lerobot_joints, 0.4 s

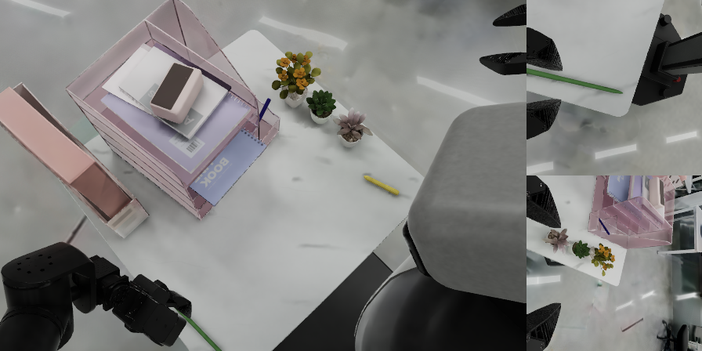R joints 22 -24 -71 -150 5 74 97, 268 -452 362, 76 30 -57, 36 -93 0, 92. L joints 72 127 34 -87 -3 -49 -50, 291 305 97, -39 -10 -91, -28 96 1, 37. Camera 153 204 970, 29 -26 -92, -67 -74 0
{"right_j1.pos": 21.6, "right_j2.pos": -23.9, "right_j3.pos": -71.1, "right_j4.pos": -150.3, "right_j5.pos": 5.2, "right_j6.pos": 73.6, "right_j7.pos": 97.0, "right_grip.pos": 100, "left_j1.pos": 72.3, "left_j2.pos": 127.2, "left_j3.pos": 34.4, "left_j4.pos": -87.5, "left_j5.pos": -2.7, "left_j6.pos": -48.6, "left_j7.pos": -50.1, "left_grip.pos": 40}

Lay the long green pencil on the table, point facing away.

{"right_j1.pos": 21.6, "right_j2.pos": -23.9, "right_j3.pos": -71.1, "right_j4.pos": -150.3, "right_j5.pos": 5.2, "right_j6.pos": 73.6, "right_j7.pos": 97.0, "right_grip.pos": 100, "left_j1.pos": 81.3, "left_j2.pos": 137.8, "left_j3.pos": 38.2, "left_j4.pos": -73.4, "left_j5.pos": -6.4, "left_j6.pos": -60.9, "left_j7.pos": -45.4, "left_grip.pos": 32}
